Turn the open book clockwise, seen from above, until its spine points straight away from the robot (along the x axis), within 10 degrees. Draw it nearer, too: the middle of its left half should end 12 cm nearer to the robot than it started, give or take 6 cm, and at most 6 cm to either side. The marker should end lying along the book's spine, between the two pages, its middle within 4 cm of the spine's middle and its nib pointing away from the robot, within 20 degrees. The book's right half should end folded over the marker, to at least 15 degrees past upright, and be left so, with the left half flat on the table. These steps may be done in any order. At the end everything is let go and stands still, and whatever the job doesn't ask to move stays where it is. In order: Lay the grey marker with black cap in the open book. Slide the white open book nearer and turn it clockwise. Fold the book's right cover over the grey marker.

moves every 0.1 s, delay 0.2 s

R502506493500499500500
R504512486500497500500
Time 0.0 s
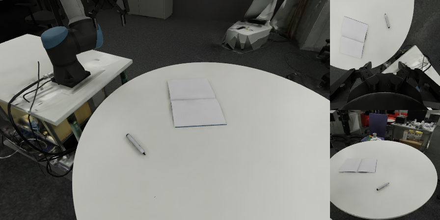C543 R453560423500600498407499462085

R508529468501494500487
R511541457501492500487
R514553446501490501478
R515556445501490501490
R514560445501490501482
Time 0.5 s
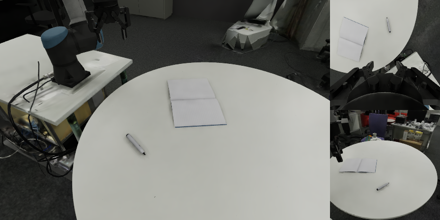C543 R457572408501600498411500454072

R513561446502491500491
R513563448502492501484
R513564450502492501492
R513565452501493501487
R512566453501494500495
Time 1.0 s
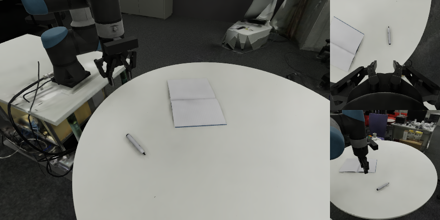C543 R464599383500600499419500442046

R511565457501496500492
R510564461501497500500
R507549473
R504535483
R501516494
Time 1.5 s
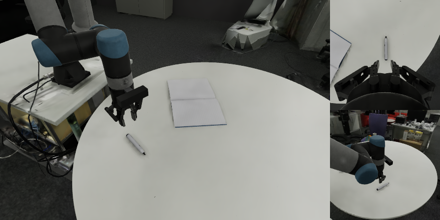C543 R469627364500600500423500436038

R500508498
hold
hold
R504506496
R508511492
R511526489500500500495
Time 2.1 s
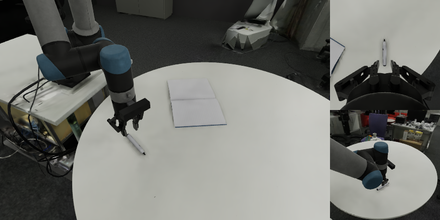C543 R470632361500600500423500436038

R511537491500500500495
R507537495
R503527499
R501513501
R500506502
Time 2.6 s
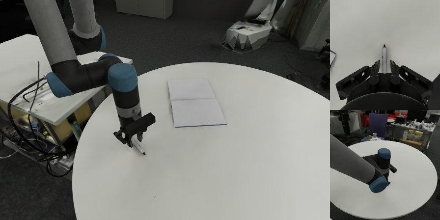C543 R473643358500600500423500436033

R500502502
R500501502
R500501502
R500501502
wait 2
R500500501500500500467
R500500501500500500467
R500500501500500500468
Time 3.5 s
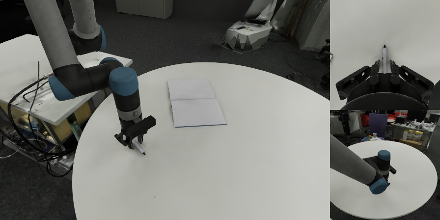C543 R473645358500600500423500436032

R500500500500500500484
R501492502500499500485
R503485504500498500485
R515474518500493500485
R527468529500488500490
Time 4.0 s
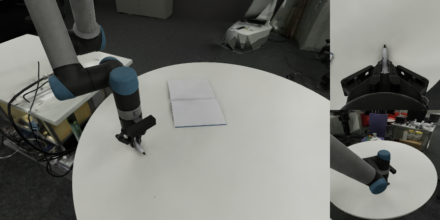C543 R474642360500600500424500435016

R540467543499482500490
R545472548499480500490
R548479553499478499490
R549482553499478499490
R549486553499478499490
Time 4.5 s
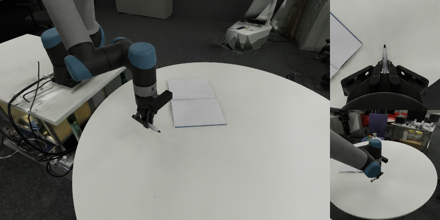C543 R489632378500600500442500418016

R550487554499478500490
R550491554500478500490
R550494554500477500490
R550500554500477500490
R549502555499477500490
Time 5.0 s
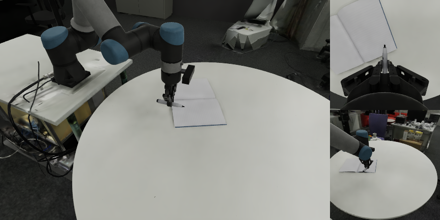C543 R511628404500600500474500403016

R546509551500479500490
R543513547500481500490
R529517531500487500490
R518516519500493500490
R506510505
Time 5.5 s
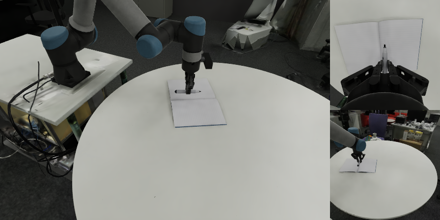C543 R531632426500600500506500400016

R504504501
R501500498
R501500498
R501500499
hold
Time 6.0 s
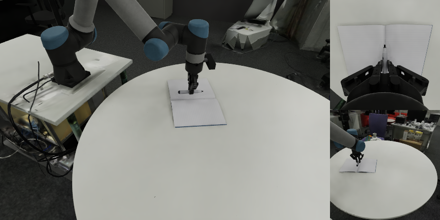C543 R532635427500600500507500400016

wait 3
R499509500
R499518500
R498524500500499500490
R498523500
R498515500500499500515
R498508500500500500515
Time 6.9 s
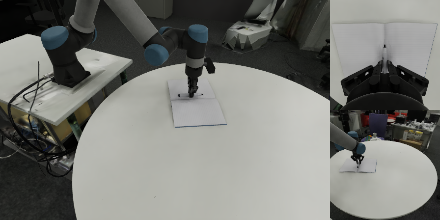C543 R533641427500600500508500400016

R498502500500500500515
R498502501500500500507
R498501501
R498501501
hold
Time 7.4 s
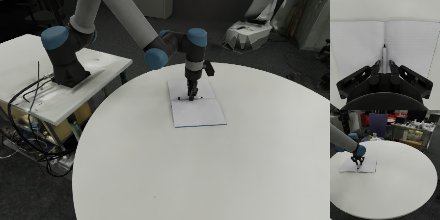C543 R533643427500600500508500400031

hold
hold
hold
R504494500500500500513
R508488501500500500513
R527485503499500500532
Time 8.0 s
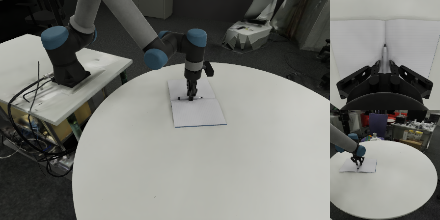C543 R532643427500600500508500400031

R545485505499500499520
R563491507498499499533
R568497508499499500520
R566505508499499500522
R562508507499499500510
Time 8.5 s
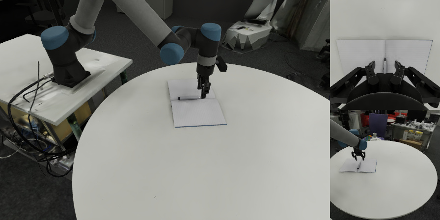C543 R552639429500600499509499400074

R543509505499499499507
R530507504
R512504502
R507502502
hold
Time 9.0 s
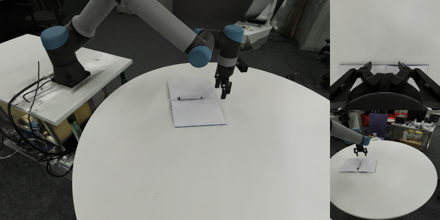C543 R570642431501600498510498401085

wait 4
R501504500
R502509500
R500515500
R498517500
R492512500
R488507499
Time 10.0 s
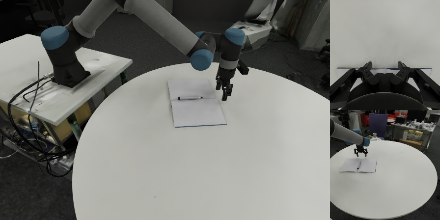C543 R570646431501600498510498401085

R485502498500501501500
R486499496500502500500
R484497495500503500500
R482496494500504499500
R478496493500504500500
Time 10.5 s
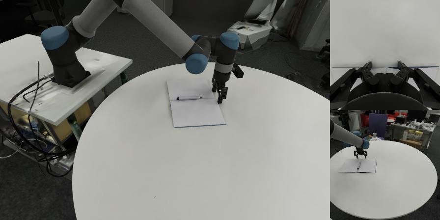C543 R565649431500600498508498400085

R475496493500505499500
R468496492500506500500
R464495492500507499500
R459495492500508500500
R457495493499508499500
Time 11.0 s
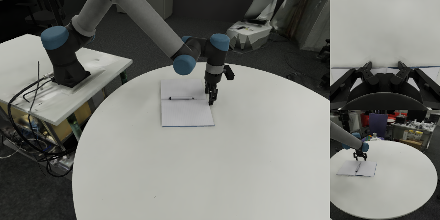C543 R552649429499600498500498400085

R455496494499508500500
R456496495499508499500
R456496496500508500500
R456496497500508499500
R455496498500508499500
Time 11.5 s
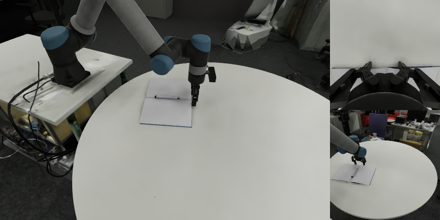C543 R533649427499600498488498401085

R455496500500508499500
R455496501500508500500
R456496502500508500500
R456497503499509499500
R456497504499509499500
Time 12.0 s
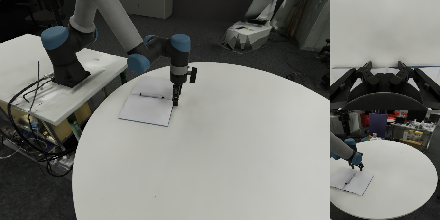C543 R513649428499600498476498403085

R456497506499508500500
R456497507500508500500
R459497507500507500500
R462497507500507499500
R473497505500505499500
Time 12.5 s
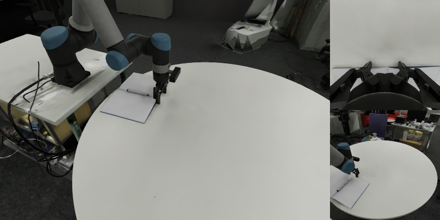C543 R491649431499600498463498407085

R481498504500504499500
R492498501
R495498500
R499497499
R499498499
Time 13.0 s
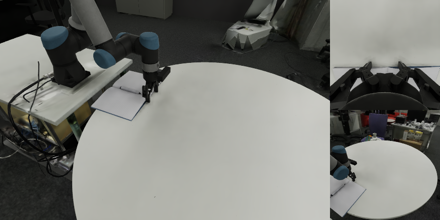C543 R485649433499600499459498409085

R499498499
R499498499
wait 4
R500492498
R500483497
R486469488506500499500
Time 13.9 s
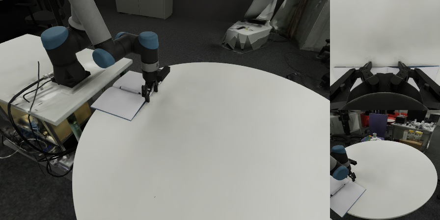C543 R485648433499600498459498409085

R472461480512500498500
R452462471519500496491
R443469470521499495491
R433479470522499495486
R432483471522498495495
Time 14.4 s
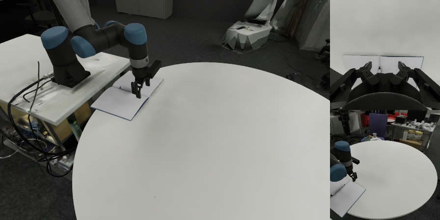C543 R470633424503598518460518410076

R430490473522498495490
R429494473523498495495
R429501475522498495489
R428504476522497495494
R433515485520497495491
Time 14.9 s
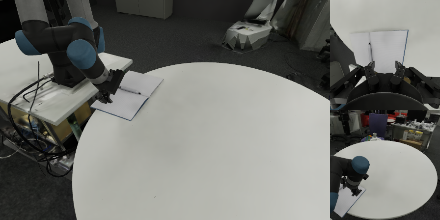C543 R438628412510585551465551422065

R437523491519497495500
R460526501512498497500
R478522505506499498500
R495512505
R497506502
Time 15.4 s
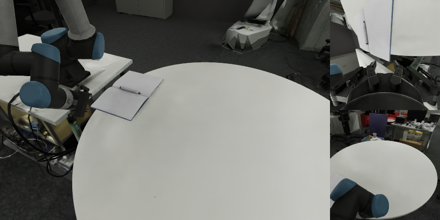C543 R415637409512570570472570435056

hold
hold
R501505505
R502509510
R504517519501501500500
R505522524
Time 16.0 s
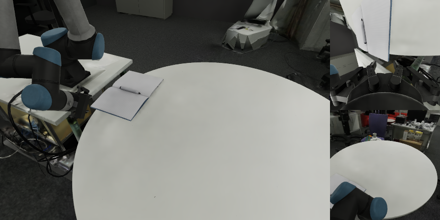C543 R415640412513570570472570435056

R505522524
R503517519
R503507514
R504501512
R503491508
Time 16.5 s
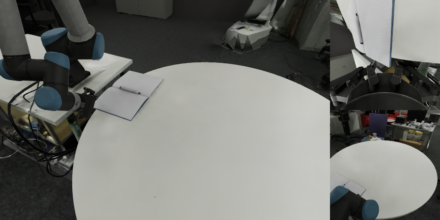C543 R416647420513570570471571435056

R502485505
R502475504
R503469505
R504460507499500500480
R505455508499500500480
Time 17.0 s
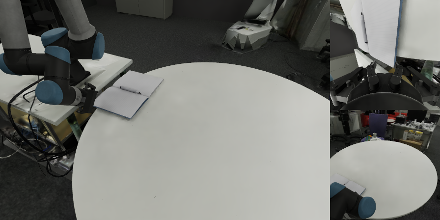C543 R418639423513569571471571436056

R508454514499500500464
R510457518500500500479
R509469517500500500477
R507479513500500500492
R503493505500500501482
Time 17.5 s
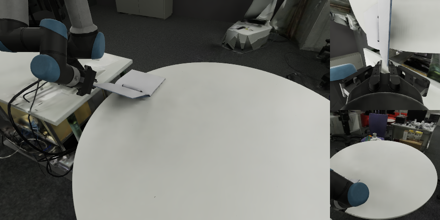C543 R421620429514569571471571436019

R501499500500500501488
R500502498500500500489
R500500498499500500495
R501500499499500500495
R500500499500500500495
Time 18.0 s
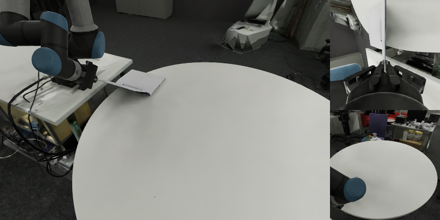C543 R421619431513570571471571436005

hold
R503496502498500501495
R507493504495500502495
R517486510490500504495
R524481514486500506495
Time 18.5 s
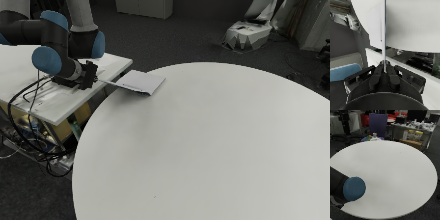C543 R422618431512572569470569434005

R538476521481500509495
R546475525478500510495
R555478527477500510495
R557481527477500510495
R559486527477500510495
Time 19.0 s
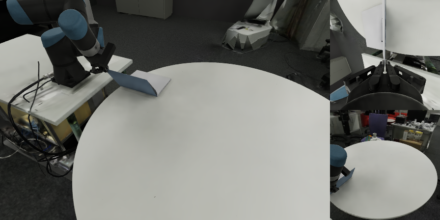C543 R439608440502589545462542418005

R559489528477500510495
R559494529476501510495
R559496531476501511495
R555501534474500512495
R552505537473500513495
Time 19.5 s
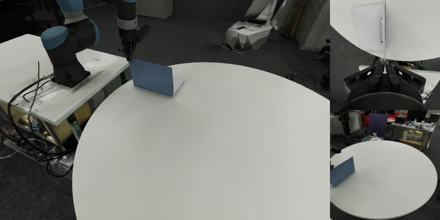C543 R465604453486599510457503410005

R540510536474500512495
R530512534476500511495
R516511524483500508495
R510509517487500506495
R504505507494500502495
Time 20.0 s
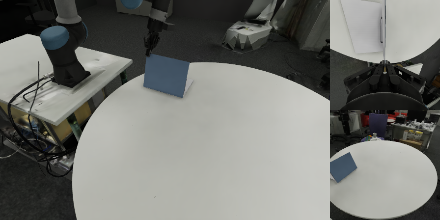C543 R483608468468590472461460417005

R502502503
hold
hold
hold
R500500500500500501529
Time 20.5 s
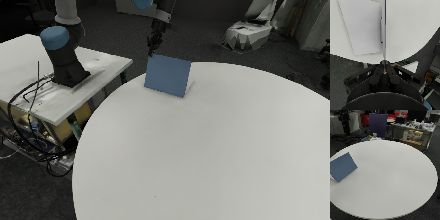C543 R483609470467589469461457419005

R500500500500500501529
R501500500500500500529
R501500500500500500517
R503492503500500500505
R505485506
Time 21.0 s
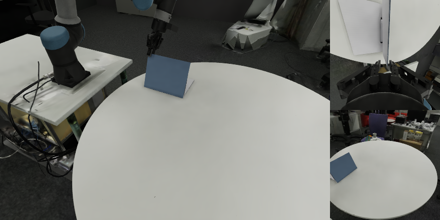C543 R484609470467589469461457419034

R514470515501500500514
R520460522501500500513
R520463523500500499525
R514476518500500499513
R507491509500500500512
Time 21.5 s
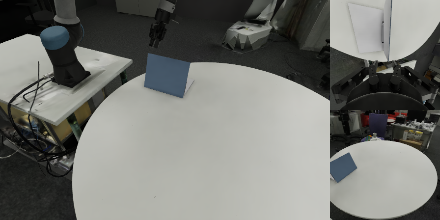C543 R489596476466589469462457418048

R503496504
hold
hold
hold
hold
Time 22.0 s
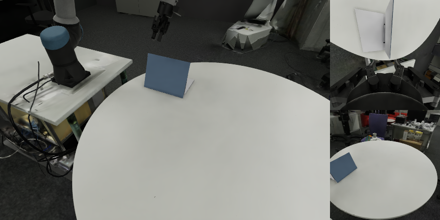C543 R491594478466589469462457418060

hold
hold
hold
hold
hold
